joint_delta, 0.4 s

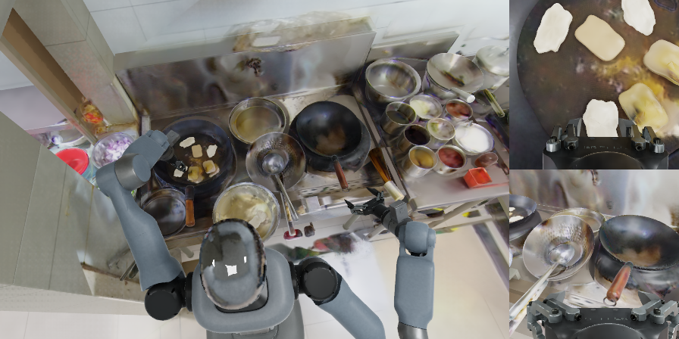R joints -128 50 110 121 50 -34 -50, 309 -465 294, 77 28 -58, 36 -93 4, 103. L joints 118 75 -34 -73 -119 29 32, 600 278 129, 12 -7 -99, -64 -77 -3, 55. Camera -86 -47 1329, 47 -3 -88, -10 -99 -2

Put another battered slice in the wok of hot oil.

L499502499500501501501502
